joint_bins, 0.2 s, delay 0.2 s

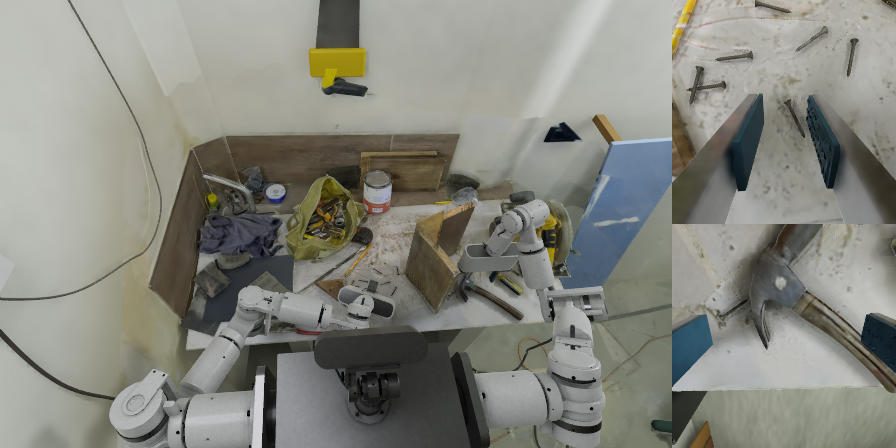R joints -50 57 79 -100 46 132 22, 403 -423 92, -2 1 -100, -2 -100 0, 94. L joints 18 114 12 -79 -42 80 -87, 387 -84 54, 48 -21 -85, -41 -91 -1, 27. Camera -103 48 1203, 56 -2 -83, -7 -100 -2

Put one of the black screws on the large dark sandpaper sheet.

128 128 128 128 128 128 128 255 129 128 129 128 130 127 126 70
